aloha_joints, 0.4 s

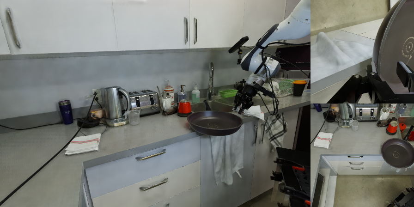R joints -9 5 -41 -136 46 127 -35, 393 -299 267, 38 36 -85, 62 59 53, 38. Camera 355 708 573, 52 -82 -25, -85 -52 -7
[-0.161, 0.083, -0.707, -2.366, 0.803, 2.219, -0.611, 0.43]

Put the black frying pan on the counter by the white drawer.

[-0.157, 0.214, -0.650, -2.350, 0.931, 2.280, -0.693, 0.42]
